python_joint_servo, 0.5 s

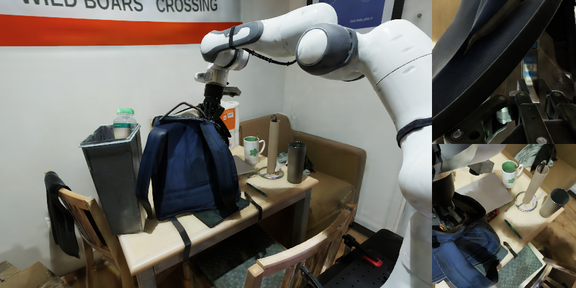R joints -10 42 15 -60 9 95 -104, 725 64 326, -10 31 -94, -98 -21 3, 19. Camera -61 516 588, 80 -49 -35, -54 -84 -4
arm.servo_j([-0.180, 0.740, 0.263, -1.043, 0.157, 1.661, -1.823])
arm.gripper.move(0.019)

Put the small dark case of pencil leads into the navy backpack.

arm.servo_j([-0.182, 0.855, 0.287, -0.955, 0.174, 1.677, -1.838])
arm.gripper.move(0.003)
